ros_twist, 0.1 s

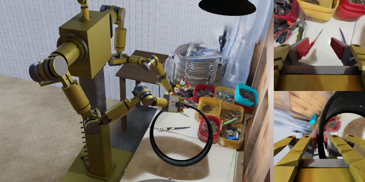R 610 -46 374, 45 74 -51, 7 -60 -80, 14. L 489 312 157, 45 10 -89, 21 -98 0, 58. Base. Camera 747 -1384 1374, -25 79 -56, 95 31 0

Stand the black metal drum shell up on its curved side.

right_twist: {linear: {x: 0.004, y: -0.067, z: 0.051}, angular: {x: 0.68, y: 0.13, z: -0.35}}
right_gripper: {position: 0.000}
left_twist: {linear: {x: 0.000, y: 0.000, z: 0.000}, angular: {x: 0.00, y: 0.00, z: 0.00}}
left_gripper: {position: 0.060}
cmd_vel: {linear: {x: 0.000, y: 0.000}, angular: {z: 0.00}}
